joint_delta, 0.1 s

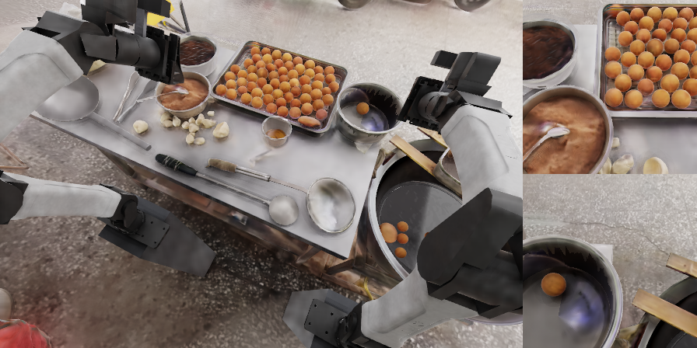R joints 4 111 95 -24 -1 0, 522 -269 455, 76 6 -64, 7 -100 -1, 45. L joints 1 71 71 -42 -1 0, 330 312 524, 74 2 -67, 3 -100 -1, 42. Camera -13 -90 946, 41 19 -89, 42 -91 0

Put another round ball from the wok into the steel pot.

R432381389426496530500 L500500500500500500499
